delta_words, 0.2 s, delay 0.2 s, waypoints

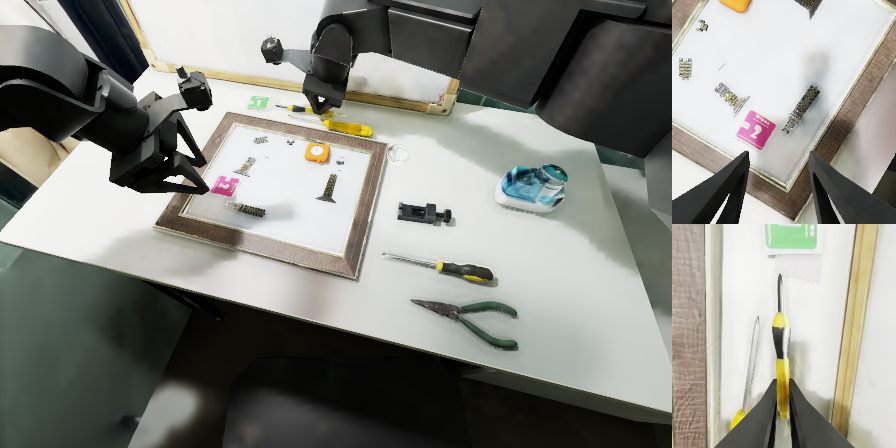R -32 376 462, -23 96 19, 18 -15 97, 9. L -186 316 257, 40 91 12, 28 0 -96, 45. Base. Camera 393, 0 87 49, 100 0 0

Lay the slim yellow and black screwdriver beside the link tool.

R left 1 up 1 near 6 tipaway 0 close 9 L left 2 up 1 away 13 tipaway 1 ccw 5 close 1 B500500500
